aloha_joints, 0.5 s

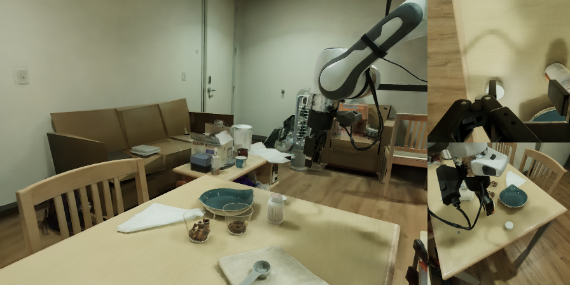R joints -3 -7 -18 -142 -1 141 -17, 452 -172 180, 9 -1 -100, 5 100 -1, 61. Camera 216 754 459, 54 -81 -24, -83 -56 2
[-0.053, -0.114, -0.321, -2.486, -0.013, 2.464, -0.295, 0.70]

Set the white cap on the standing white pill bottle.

[-0.069, 0.426, -0.289, -2.061, 0.199, 2.465, -0.428, 0.70]
